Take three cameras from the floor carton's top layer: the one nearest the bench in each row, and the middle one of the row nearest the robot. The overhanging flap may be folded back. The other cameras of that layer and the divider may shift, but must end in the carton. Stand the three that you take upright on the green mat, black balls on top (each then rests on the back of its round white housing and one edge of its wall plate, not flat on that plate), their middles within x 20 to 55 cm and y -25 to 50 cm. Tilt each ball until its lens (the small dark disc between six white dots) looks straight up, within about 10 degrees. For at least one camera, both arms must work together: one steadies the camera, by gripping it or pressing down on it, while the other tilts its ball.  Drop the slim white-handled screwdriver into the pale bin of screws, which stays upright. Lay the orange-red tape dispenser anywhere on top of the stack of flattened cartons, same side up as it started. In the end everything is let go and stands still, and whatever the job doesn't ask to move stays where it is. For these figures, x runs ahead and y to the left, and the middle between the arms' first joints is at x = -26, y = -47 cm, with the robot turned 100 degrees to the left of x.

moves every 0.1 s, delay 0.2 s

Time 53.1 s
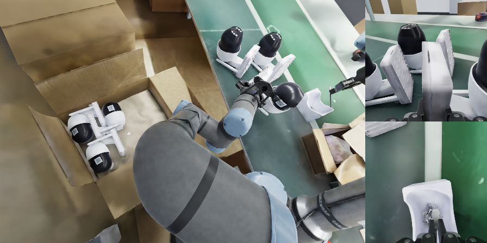C565 R702647364492600505595506529008 L607650360555539574577511437025

L504501501
L502499501
hold
L500498501
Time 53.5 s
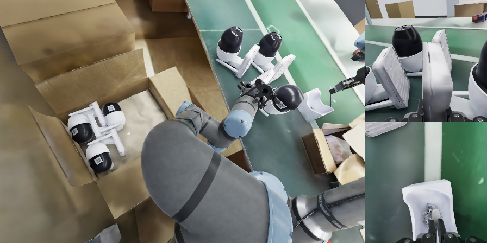C565 R702647364492600505595506530008 L609650360556538574576512437025

hold
hold
hold
hold
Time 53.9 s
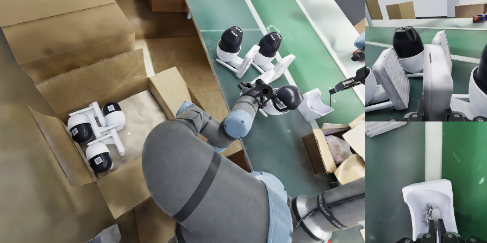C565 R702647364492600505595506530008 L609650361555537574577512437025

hold
hold
hold
R499507499 L500507499501501500490
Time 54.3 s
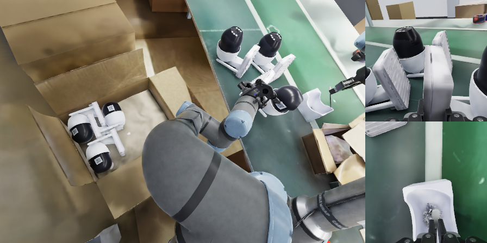C565 R702647364492600505595507530008 L609650361556537574577512437025

R498515498 L501515498
R497523497500499500492 L501522497
R496529496 L501528497502501500490
R496532496 L500527497
R496532496499498500492 L501524498
R497524497 L501520499
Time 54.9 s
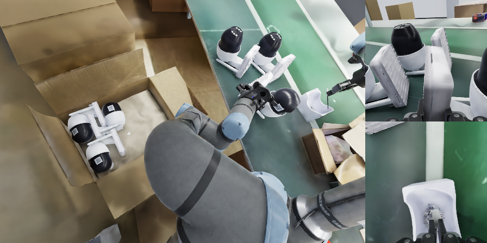C565 R701652363492600505595506530008 L609655360556536574576513436025

R498517498 L501517499
R499510499500499500518 L501512500
R499505500500500500518 L501508500
R500489500500500500518 L501505500
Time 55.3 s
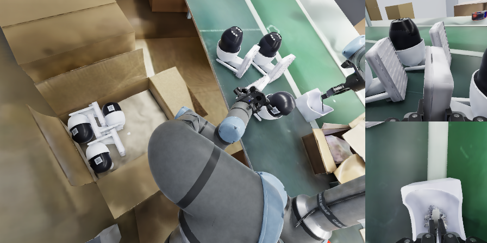C565 R700657362492600504595507531008 L609660360556535575576513436025

R500474500500500500518 L500505499
R495452498502498501510 L500505499
R490433496504497502500 L500505499
R469430487510490505500 L500505499
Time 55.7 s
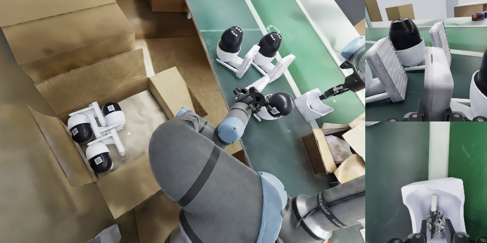C565 R700654362491600504594507532026 L609659360556535575576513437025

R450431478516485509500 L500505499
R432443467522479512474 L500505499
R419455459526475514474 L500505499
R415474450528474515474 L500505499
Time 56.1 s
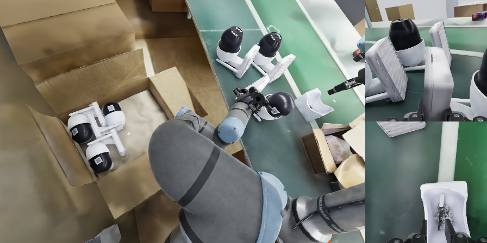C565 R692640359486598511591508541026 L609659360556535575576513437025

R415490444530473515490 L500505499
R420505440529474514487 L500505499
R425516439527476513500 L500505499
R437518446523480511500 L500505499
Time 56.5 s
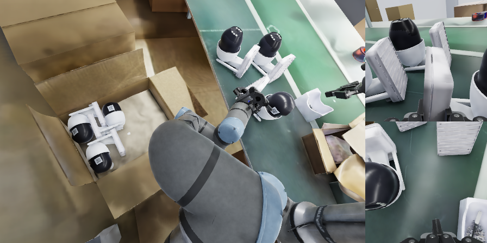C565 R672635347469591528578508562000 L609659360556535575576513437025

R449517455519484509500 L500505499
R465511469513489506500 L500505499
R479506481508493504500 L500505499
R489502490505496502500 L500505499
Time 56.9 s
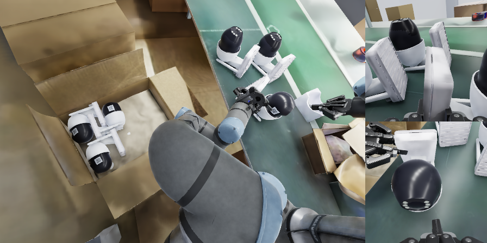C565 R656640333454581538566502576000 L609659360556535575576513437025

R495499495503498501500 L500505499
R498498497 L500505499
R499497498 L500505499
R500497499 L500505499
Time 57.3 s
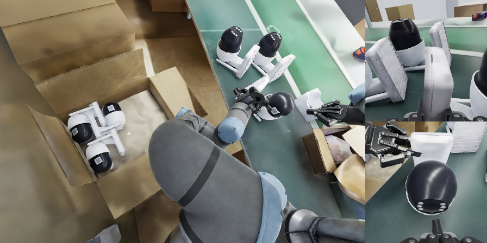C565 R654641332452579539563500577000 L609659360556535575576513437025

R501498500 L500505499
L500505499
L500505499
L500505499
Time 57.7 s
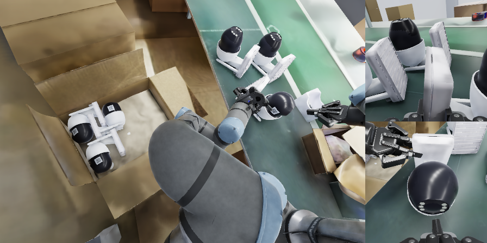C565 R655640331452579539564500577000 L609659360556535575576514437025

L500505499
L500505499
L500505499
L500505499
L500505499
L500505499
L500505499
L500505499
R496508501496501496500 L500504499
R493516503493502492500 L500503499
R489525505489504488500 L500503499
R486530507486505484500 L500503499
R485526510487504485500 L500503499
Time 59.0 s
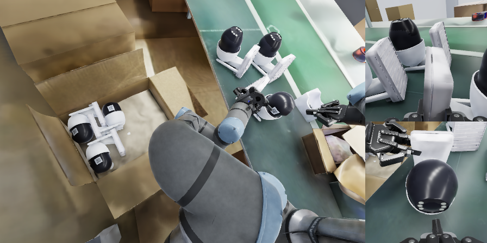C565 R654643332456582537564500577000 L609659360556535575576514437025

R484519512490503488500 L500503499
R484508513492502490500 L500503499
R484500513493501491500 L500503499
R485491512492500490500 L500503499
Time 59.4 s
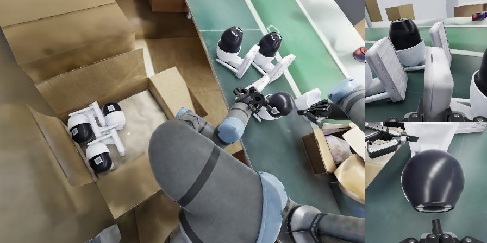C565 R650649334467590529567500575000 L609660360556535575576513437025

R486485511490500489500 L500503499
R487482511489500487500 L500503499
R487480512487500486500 L500503499
R485481513487500486500 L501502499
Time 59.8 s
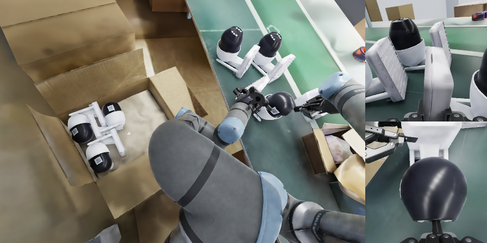C565 R646646338476595521567500574000 L609660360556535575576513437025

R483483514487500485500 L501502499
R482486515486500485500 L501502499
R481488516486500485500 L501502499
R481491516487500485500 L501502499
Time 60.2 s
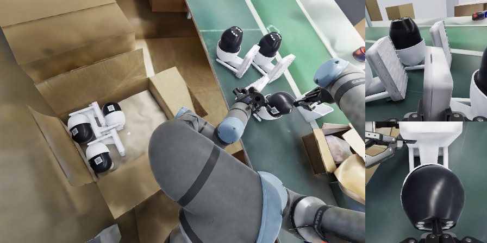C565 R643643341487598512567500574000 L609660360556535575576513437025

R481494516487500486500 L501502499
R483497514488500487500 L501502499
R484499513489500488500 L501502499
R486501512490500489500 L501502499
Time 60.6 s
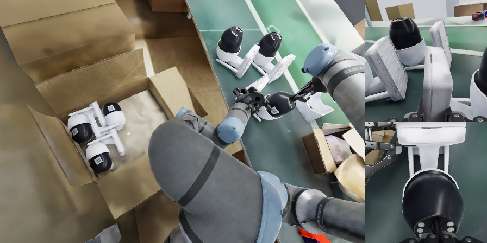C565 R639641345499600501567500574000 L609660360556535575576513437025

R487502511491500490500 L501502499
R490502508493500493500 L501502499
R493501506496500495500 L501502499
R496490503497500497500 L501502499
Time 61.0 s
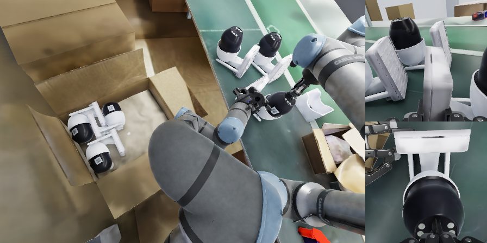C565 R635641347508599493567500574000 L609660360556535575576513437025

R498478501 L501502499
R507466494 L501502499
R516456487 L501502499
R527454477 L501502499
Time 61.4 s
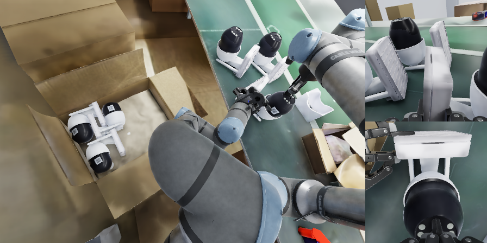C565 R634639348510599490567500575000 L609660360556535575576513437025

R536455470 L501502499
R536462469 L501502499
R533468471 L501502499
R524478478 L501502499
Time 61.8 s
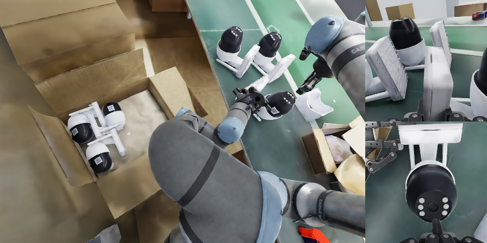C565 R642627342511599490567500575000 L609660360556535575576513437025

R515486485 L501502499
R509492491 L501502499
R504495495 L501502499
R502497497 L501501499
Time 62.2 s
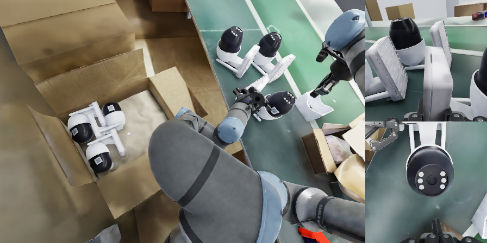C565 R646623338511599490567500575000 L609660360556535575576513437025

R501498498 L501501499
L501501499
L501502499
L501502499
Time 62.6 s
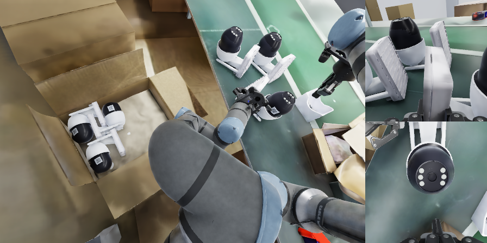C565 R647623338510599490567500574000 L609660360556535575576514437025

L501502499
L501501499
L501501499
L501501499
R502501486501501501540 L501501498500501500523
R504502472501502501540 L500500497500501500523
R507503450502503501540 L492493487500501500523
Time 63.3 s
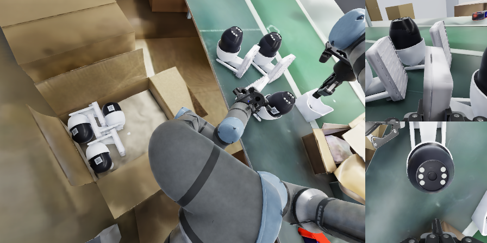C565 R647622337510599490567500574000 L609660360556535575576514437025

R509504433502504502540 L484485478500500500523
R511505421502504502540 L473475467500500500519
R512505414502505502540 L465466459
R512506410502505502538 L445473467498497501500
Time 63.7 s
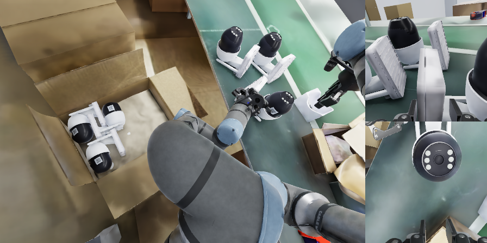C565 R649623323509599492569500572040 L606657355557536574576513436048

R512506408502505502538 L427481478496495502500
R511506407502505502527 L408495495494492503500
R511506407502505502512 L394505508492490504500
R511506407502505502500 L385513517491488504500
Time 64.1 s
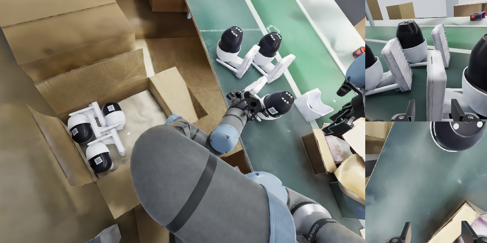C565 R653624301507600493572500569077 L590653349554539575577513438048

R511506407503505502500 L379517522491487505500
R511506407503505503500 L377520525490487505500
R511506407503505503500 L376521526490487505500
R511505408502505503500 L375521526490487505500
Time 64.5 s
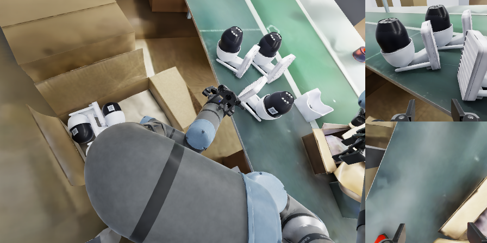C565 R656625279505600495575500566078 L562656354544546577583511445048

R511505408502505502500 L375521526490487505500
R511506408502505502500 L375521526490487505500
R511508408502505502500 L375521526490487505500
R511516411502505502500 L374521526490487506500
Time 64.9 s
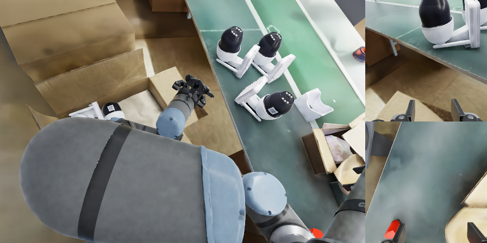C565 R659626260503600497577500563078 L536661360535553577587511452048

R510523414502504502500 L374521526490487506500
R510533422502504501500 L374521526490487506500
R508542428502503501500 L374521526490487505500
R507551436502503501500 L378521525490487505500
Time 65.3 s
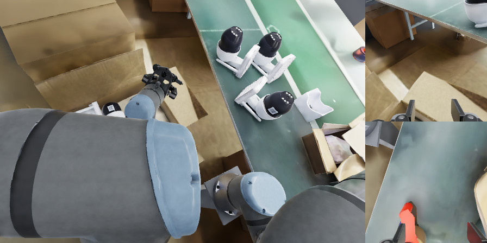C565 R662630239501600498580500560078 L506666366525561575591511461048

R507557442502502501500 L381519525491488505500
R505556450 L399516521492489504500
R504552457 L415514517493491504500
R502538470 L442511511495494502500
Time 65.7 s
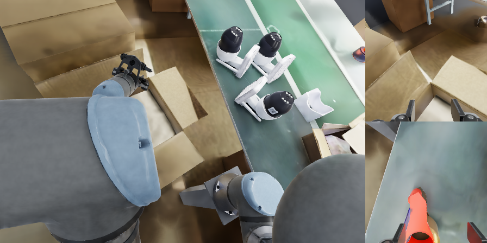C565 R664643222501600500581500559078 L475671373513569572595512471048

R501525481 L463508507497496502500
R500515490 L479505503
R500508495 L489503501
R500504498 L493502501
